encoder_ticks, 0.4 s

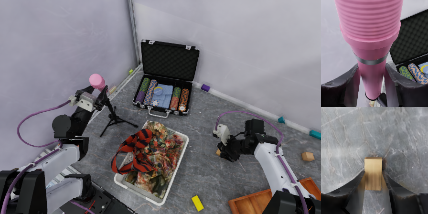R joints 17 132 104 -49 -32 -66, 438 -99 21, 1 56 -83, 100 -4 -1, 24. L joints 30 64 16 72 23 14, 324 423 283, 93 8 36, 22 -90 -37, 33. Camera 65 -2 786, 48 29 -83, 52 -86 0
2244,3555,3233,1488,1689,1295,24,2392,2779,2229,2865,2313,2207,33

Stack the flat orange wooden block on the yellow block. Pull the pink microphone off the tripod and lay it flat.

2264,3423,3148,1485,1703,1378,0,2399,2676,2447,2552,2349,2184,0
